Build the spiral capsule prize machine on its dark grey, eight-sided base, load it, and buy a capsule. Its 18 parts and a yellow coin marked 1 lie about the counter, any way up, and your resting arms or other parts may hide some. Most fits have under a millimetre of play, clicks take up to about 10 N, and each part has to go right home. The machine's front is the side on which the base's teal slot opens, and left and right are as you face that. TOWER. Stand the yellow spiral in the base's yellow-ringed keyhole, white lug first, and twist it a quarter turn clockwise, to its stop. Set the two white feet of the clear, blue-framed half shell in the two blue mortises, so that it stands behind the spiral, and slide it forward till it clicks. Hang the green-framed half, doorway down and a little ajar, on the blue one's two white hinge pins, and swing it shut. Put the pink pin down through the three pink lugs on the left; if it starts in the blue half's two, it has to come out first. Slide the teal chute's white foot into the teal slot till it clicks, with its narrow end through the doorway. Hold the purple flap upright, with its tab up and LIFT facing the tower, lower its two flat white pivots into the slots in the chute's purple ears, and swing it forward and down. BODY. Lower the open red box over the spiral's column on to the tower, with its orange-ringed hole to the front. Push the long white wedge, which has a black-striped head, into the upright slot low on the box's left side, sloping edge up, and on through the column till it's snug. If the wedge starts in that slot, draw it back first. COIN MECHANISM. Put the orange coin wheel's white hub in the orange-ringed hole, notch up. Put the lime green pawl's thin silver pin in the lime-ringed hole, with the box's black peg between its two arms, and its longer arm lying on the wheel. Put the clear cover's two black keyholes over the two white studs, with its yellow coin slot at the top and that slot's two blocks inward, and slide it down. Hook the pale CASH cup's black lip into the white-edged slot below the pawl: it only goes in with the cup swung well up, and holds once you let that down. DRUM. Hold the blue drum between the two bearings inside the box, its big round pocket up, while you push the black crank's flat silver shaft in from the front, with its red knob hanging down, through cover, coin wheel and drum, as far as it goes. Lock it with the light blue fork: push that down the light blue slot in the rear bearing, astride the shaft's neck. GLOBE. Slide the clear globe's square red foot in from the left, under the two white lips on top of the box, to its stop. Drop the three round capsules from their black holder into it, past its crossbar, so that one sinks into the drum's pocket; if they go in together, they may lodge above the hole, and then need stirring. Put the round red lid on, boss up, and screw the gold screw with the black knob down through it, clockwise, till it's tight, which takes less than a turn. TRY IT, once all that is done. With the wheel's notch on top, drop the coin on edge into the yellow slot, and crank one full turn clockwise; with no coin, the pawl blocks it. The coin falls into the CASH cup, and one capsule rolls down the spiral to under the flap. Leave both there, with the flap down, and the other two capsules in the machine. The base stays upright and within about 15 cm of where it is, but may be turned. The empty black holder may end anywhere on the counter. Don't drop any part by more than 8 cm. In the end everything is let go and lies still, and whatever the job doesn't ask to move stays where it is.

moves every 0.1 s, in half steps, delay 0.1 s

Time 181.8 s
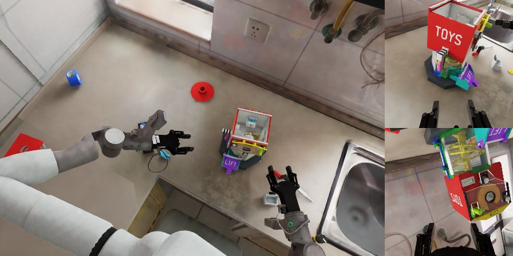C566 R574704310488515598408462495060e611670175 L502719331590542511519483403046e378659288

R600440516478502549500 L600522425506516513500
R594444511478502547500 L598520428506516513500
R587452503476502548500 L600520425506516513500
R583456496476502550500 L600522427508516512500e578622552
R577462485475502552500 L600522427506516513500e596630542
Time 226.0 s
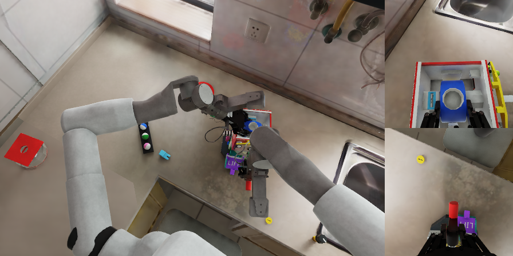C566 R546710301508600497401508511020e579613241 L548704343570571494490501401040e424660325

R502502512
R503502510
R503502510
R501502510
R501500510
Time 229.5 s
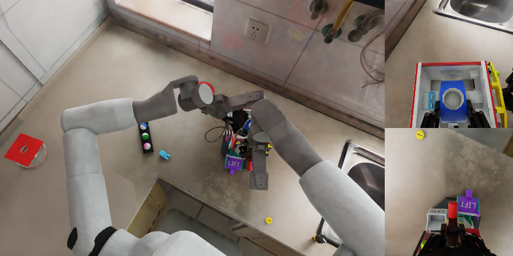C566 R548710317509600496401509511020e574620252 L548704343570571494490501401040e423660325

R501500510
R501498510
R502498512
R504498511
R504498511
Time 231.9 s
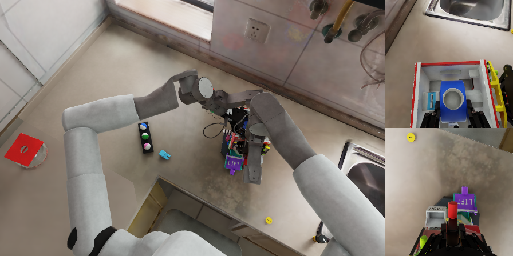C566 R546710320507600494402508520020e570621254 L548704343569571485480500402040e425658325

R494498500500508500490 L500500500502506499490
R496498501
hold
hold
hold
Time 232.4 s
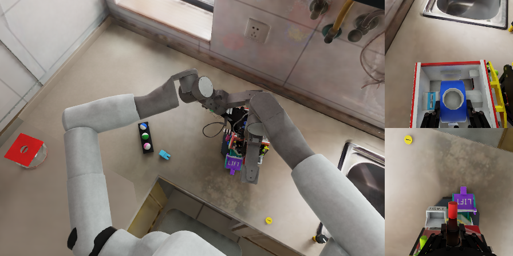C566 R545710319507600493403508523020e569621254 L548704343569571484477500403040e425658325

hold
R503498501502498499490 L501502502
R503498501502496499490 L501502504500496500490
R504498501500494500490 L501500502500494500490
R504498501500494500490 L499500503500494500490
R505498503500494500490 L499502503500494500490
R505500503500494500490 L499502503500494500490
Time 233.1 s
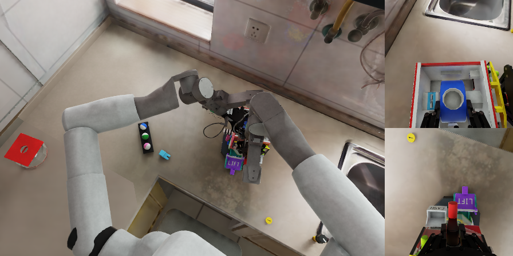C566 R546709320507600493402509520020e570621254 L548704343569571486480500402040e425658325

hold
hold
hold
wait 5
R500500500500498500514 L499502503498498501514
R500500500500498500506 L499502503498498501505
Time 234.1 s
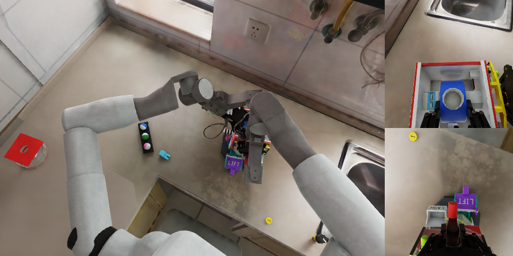C566 R547709320507600493402509518020e570621254 L548704343570571487481500402040e425658325

hold
L499500504
L499500504
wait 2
R499494496 L494496502
R498488494 L490490501502500499500
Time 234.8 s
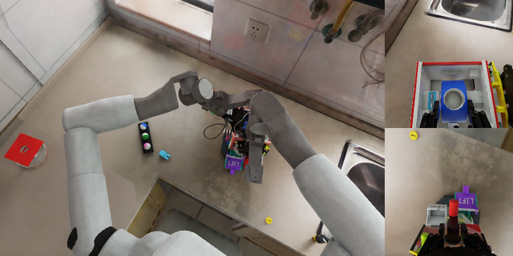C566 R547709320507600494402508518026e570621254 L548704343570571487482500402045e424658325

R501474489 L480478502
R503464482500502500500 L473464502502504499500
R507458470 L465454507
R513456462501502502500 L461450511501502496500
R514456451497514524500 L431464514498504486491
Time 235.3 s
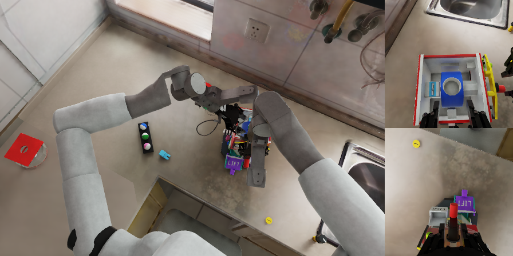C566 R546702315506600493402507518026e572616249 L542699344569571486480499402045e418657323

R515456443493524544500 L402478515493506479491
R528472451494530552500 L386516518494506483494
R529486461494532552500 L389546513498506486500e414542448
R535500465492536553500 L391564506499506492500e426540448
R540506468492536553500e598572439 L394564505501504496500
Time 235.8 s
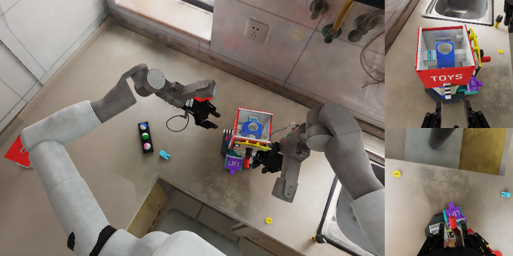C566 R550694303465593492413470539026e590617234 L517701347577561479474500403036e399661314

R549512471492538551500e596586433 L396564503504506501500
R548512474492540551500 L395566501505506503500
R556514473491540549500 L394566497504508507500
R563516473492542547500e555584419 L392568498506510511500
R575520473492546545500e550592408 L395566494507510515500
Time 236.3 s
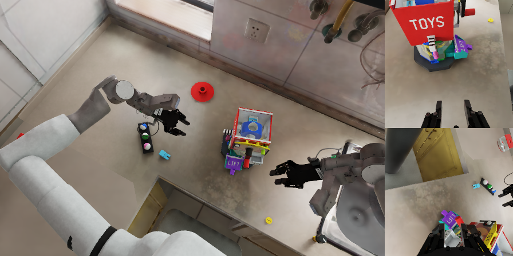C566 R562696297427568505451443566026e608634216 L491718347573564477467503406036e387664302

R577516473492548545500 L394564491508512518500
R586518468492550540500 L398564485507516521500
R593518463492552539500 L400568484507516523500
R597518456490554535500e499568387 L428568479505516522500
R600518452490556533500e487566384 L452564476502516520500
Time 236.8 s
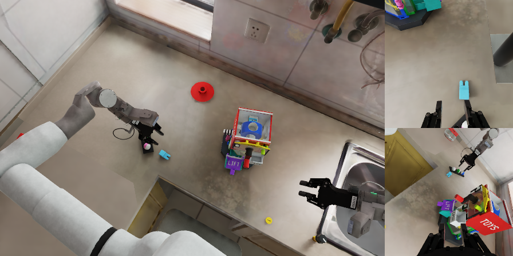C566 R583699289416540537506439579026e614651192 L465736344557578473455502411036e382663296

R601514444491558530500 L482546478502512512500
R602514439490558527500 L501530483502508506500
R584508443491550518500 L506512492
R568504450494544513500 L505502496
R540496468496530508500 L504496501
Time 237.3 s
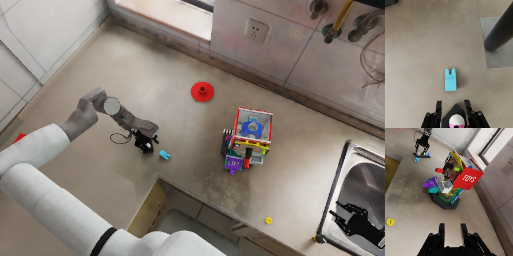C566 R608703275438529573557453567026e607664165 L460745340548583470449499414036e382664297

R521496481497518505500 L504496501
R506494494501506502500 L504496501
L504496501
L503496501
hold
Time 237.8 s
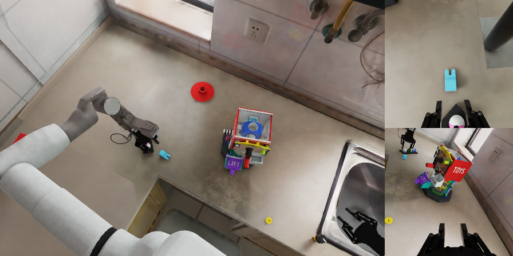C566 R610702272443528577563455563026e603667158 L461745340548583470448499414036e383664297

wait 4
L511514496
L522528491
L520536485496500501500
L516534484
L513532489
L513530487
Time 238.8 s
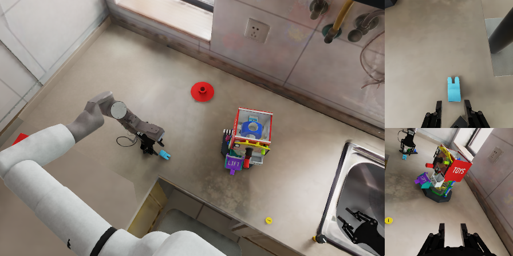C566 R610702272443528577563455563026e603667158 L466751338549582470448499414036e384665299

L506520492
L500510494
L497504499501500502464
L497504499501500502464
L497502499500500500476
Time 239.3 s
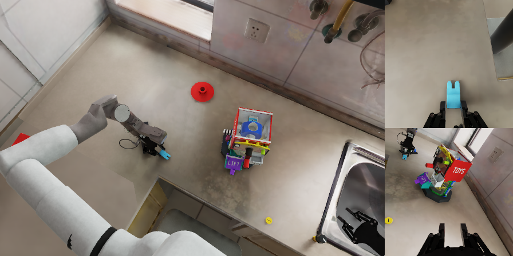C566 R610702272443528577563455563026e603667158 L467753337548582470448499415023e385666300

L498502501500500500479
L498502501500500500479
L497502499500498500479
hold
hold
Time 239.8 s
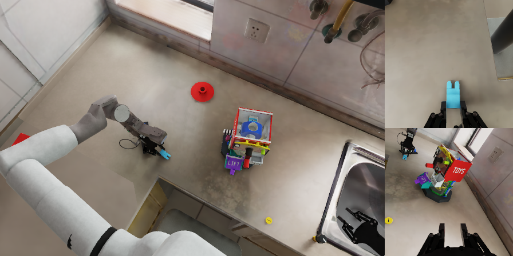C566 R610702272443528577563455563026e603667158 L467753338548582470448499414022e385665300

hold
hold
L500496500
L500490500
L501472502
L504456505
